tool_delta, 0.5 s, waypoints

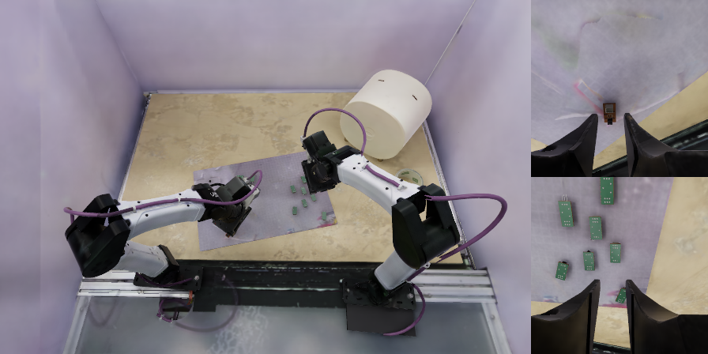R 135 837 420, -10 93 34, 97 1 26, 25. L -134 884 310, 16 96 21, 81 -1 -59, 25. Camera 915, -3 87 48, 100 3 0

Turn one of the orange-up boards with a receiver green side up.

R500500500500500500501 L499498510502497501501
